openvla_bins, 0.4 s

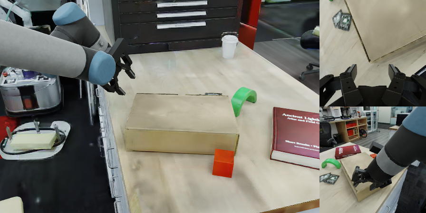R -109 -75 957, 46 57 68, -43 81 -39, 60. Camera 574, 0 -85 -53

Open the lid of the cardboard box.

149 87 127 110 104 87 179
